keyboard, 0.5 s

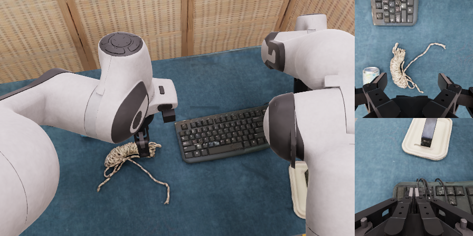R 408 826 485, 11 81 -57, -98 -1 -20, 1. L -88 672 349, 0 100 0, 20 0 -98, 85. Camera 879, 0 86 52, 100 0 0

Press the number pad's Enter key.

R> d25 f4 w1 x1
